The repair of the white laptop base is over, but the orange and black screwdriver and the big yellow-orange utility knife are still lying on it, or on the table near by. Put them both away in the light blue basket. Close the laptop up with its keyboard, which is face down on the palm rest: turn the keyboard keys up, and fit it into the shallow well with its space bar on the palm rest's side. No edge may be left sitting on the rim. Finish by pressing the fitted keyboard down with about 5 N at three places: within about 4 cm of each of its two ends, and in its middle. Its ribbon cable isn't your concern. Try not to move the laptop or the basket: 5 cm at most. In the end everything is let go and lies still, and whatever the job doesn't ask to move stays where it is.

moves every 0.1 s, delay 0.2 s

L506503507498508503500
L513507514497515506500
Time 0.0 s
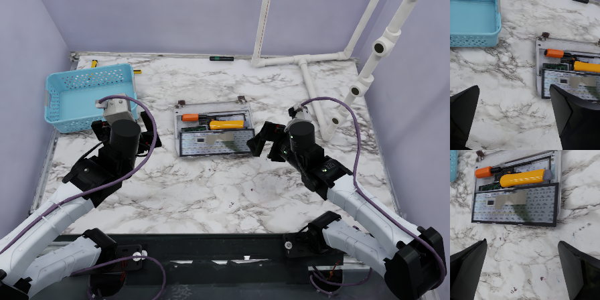C561 R534702369460548578588545518088 L447683367493535593597483514088

L518509521496522509500
L523507525497526510500
L526505526497528510500
L529499527499530509500
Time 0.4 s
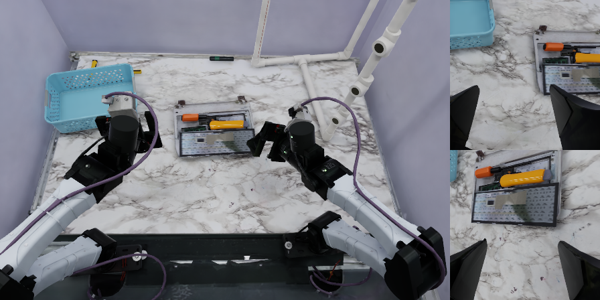C561 R534702369460548578588545518088 L450688370503542591600491501088

L529490528501530507500
L530483531503531506500
L530483531503531506500
L530485530503531507500
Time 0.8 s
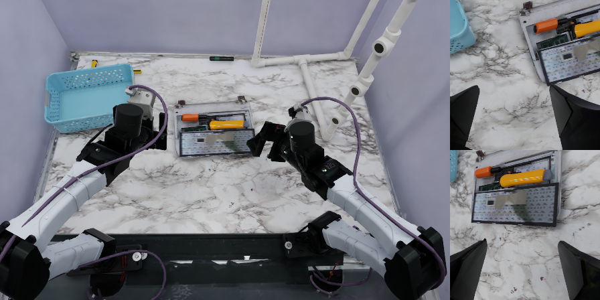C561 R534702369460548578588545518088 L455696376520553583597500477088

L530487529502531507500
L528489528501531507500
L526493526500530508500
L524496524499530508500
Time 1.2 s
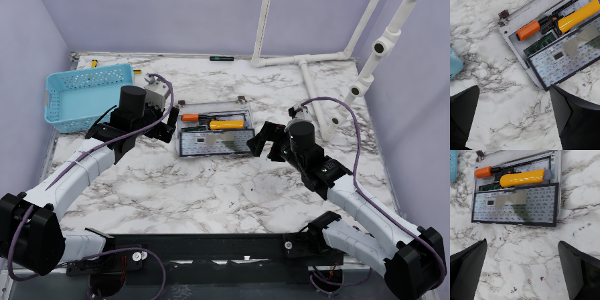C561 R534702369460548578588545518088 L463697384537557573587506451088

L524501521498530509495
L523504521498530509495
L522509520497530509489
L521512519497530509492
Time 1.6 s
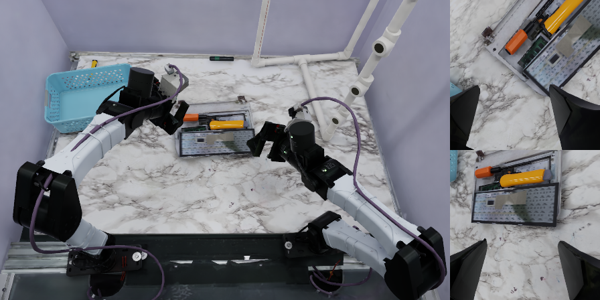C561 R534702369460548578588545518088 L469700392549564559570510430084

L520516519496530509485
L519518518496530509489
L518518516496528508483
L515516512496526507489
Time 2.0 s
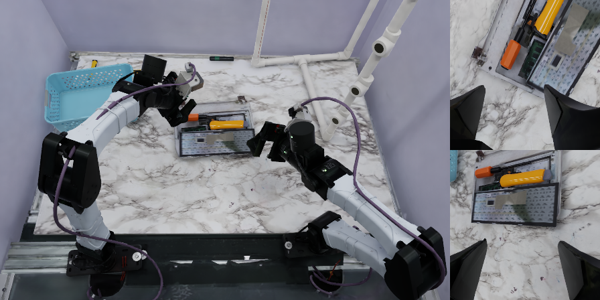C561 R534702369460548578588545518088 L475707400555573541548512413067

L513512508496522505493
L510504502497516503500
L509502500498514502490
L509501499498512501490
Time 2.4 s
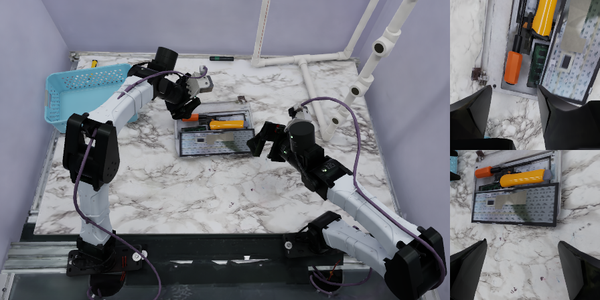C561 R534702369460548578588545518088 L478714405556578527529512405056

L510500502498511500492
L510501503497510500500
L509501501497510500500
L509500501497509500500
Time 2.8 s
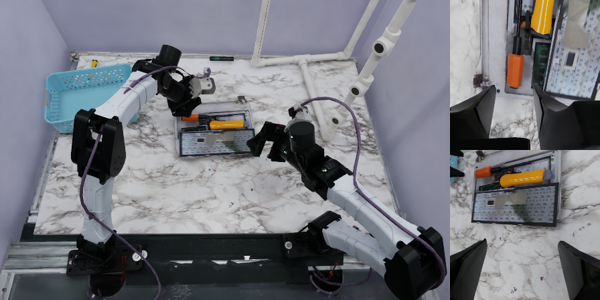C561 R534702369460548578588545518088 L479716407555581521521512403046

L509500500497509500500
L509499499497508499500
L508498497497506499500
L507496494498505498500
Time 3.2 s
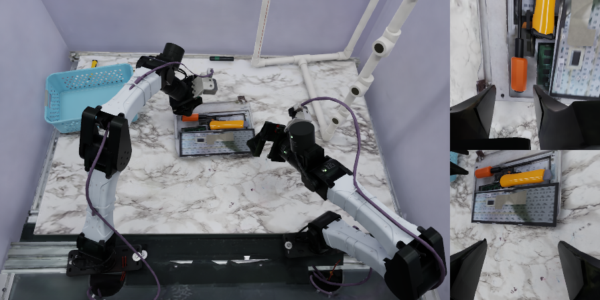C561 R534702369460548578588545518088 L480718409554582517514511402046

L507494494498504497500
L508493495499503497500
L508493495499503497500
L507493497499502497500
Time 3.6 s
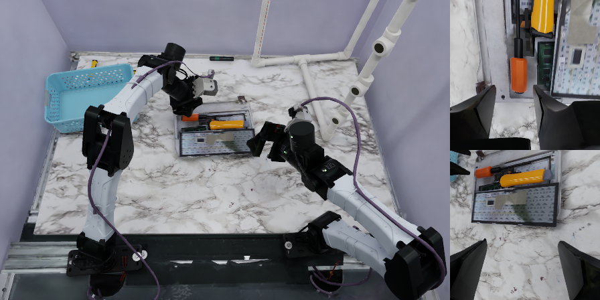C561 R534702369460548578588545518088 L480718408554583515512510401046

L506494498500502498500
L505496499
L503500498
hold
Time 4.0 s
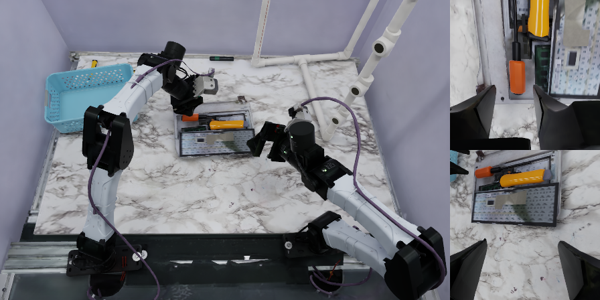C561 R534702369460548578588545518088 L481716408556582514511509401046

hold
L498501501
L498501501
L498501501
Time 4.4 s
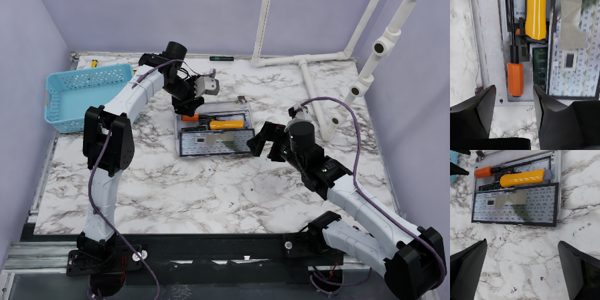C561 R534702369460548578588545518088 L482716407556582513510509401046

L498501501
L498501501
L498501501
hold
L499514501498500501500
L499523502496500502500
L499530502494500503500
L500531502495500503500
L500523502496500502500
L499514502
L500509503499500501500
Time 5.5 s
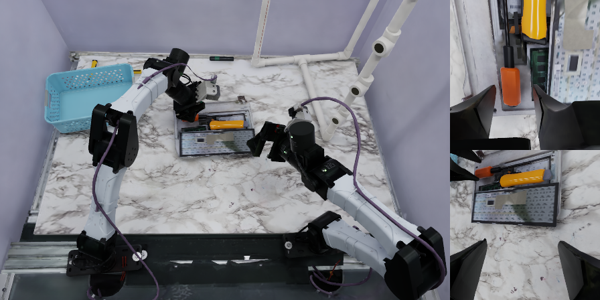C561 R534702369460548578588545518088 L482727407554584507509502400046

L500508503
L500509504499500501500
L500509503
L500509503499500501500
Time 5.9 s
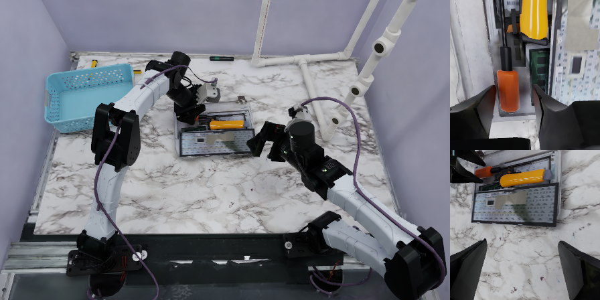C561 R534702369460548578588545518088 L482730407554584505509500400046

L499508502
L499505502
L499502502
L499500503
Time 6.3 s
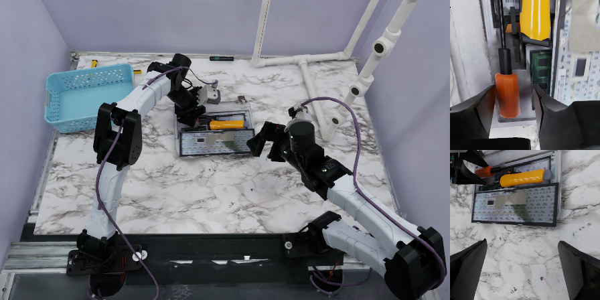C561 R534702369460548578588545518088 L482732407553585504509499400046

L500500503
L499500503
L499500502
L499499502
hold
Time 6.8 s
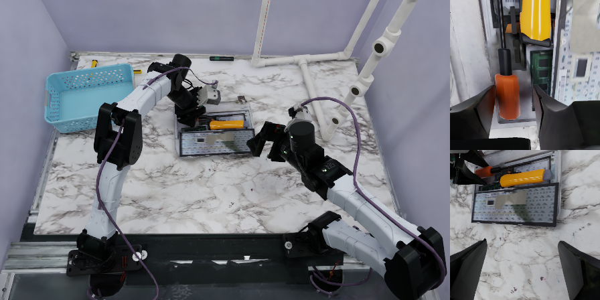C561 R534702369460548578588545518088 L482732407553585504509499400046

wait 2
L500500501500500500466
L500500501500500500466
L500500500500500501476
L499501499500500501486
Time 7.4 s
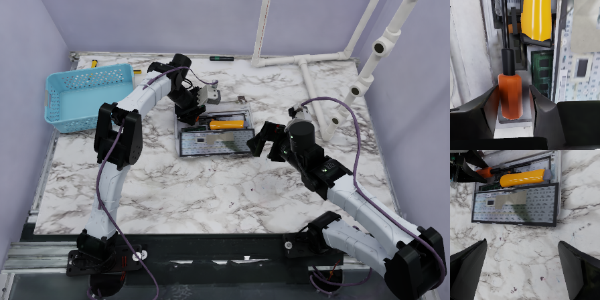C561 R534702369460548578588545518088 L482732408553584504509499400027

L499501499500500501486
L498501499500500501486
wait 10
L495484500
L491468500501499500490
L473457504506498500490
L460448508511497499490
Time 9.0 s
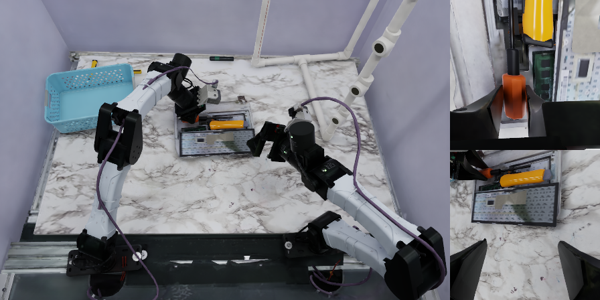C561 R534702369460548578588545518088 L481731407552585504509499400027

L451445511514496498490
L449445512515496497490
L456451512515498497490
L475466509512500497490
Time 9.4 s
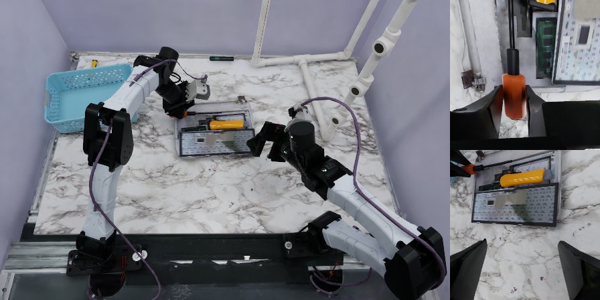C561 R534702369460548578588545518088 L467721409549586512513507401027

L477471508511500497490
L475470509512500497490
L468464510514499496490
L473464510513499496490
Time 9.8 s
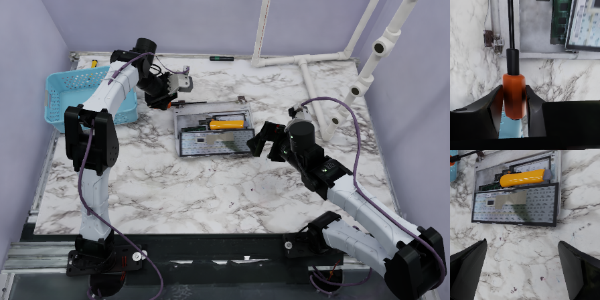C561 R534702369460548578588545518088 L458716410549585519514514402027

L472462512514499496490
L473463511514500496490
L468465511514500496490
L477470508512500496490
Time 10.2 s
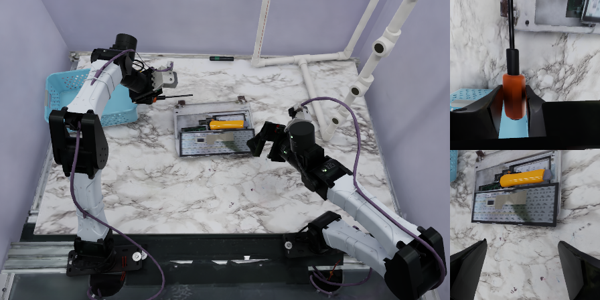C561 R534702369460548578588545518088 L447710413547584528517523404027

L474470510512500495490
L475472510512501495490
L469472511513501495490
L464474513513501496490
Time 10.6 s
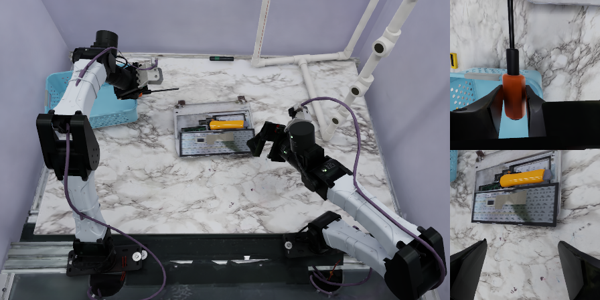C561 R534702369460548578588545518088 L436707415545582535519529406027

L461475514514500496490
L462477514514501497490
L479478512512502496490
L479481513511503496490
